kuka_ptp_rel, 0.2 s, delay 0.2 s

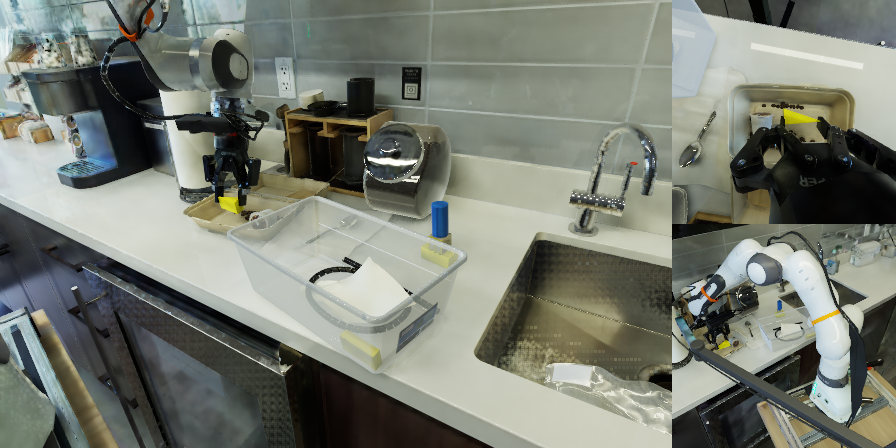R joints 32 42 1 -96 2 121 11, 491 333 65, -28 -12 -95, -34 94 -2, 60. Camera 81 -439 419, 61 65 -45, 71 -70 -6

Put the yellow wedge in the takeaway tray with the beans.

PTP_REL {A1 0.01, A2 0.89, A3 -0.02, A4 0.39, A5 -0.04, A6 0.51, A7 -0.04}
GRIP(19.8)
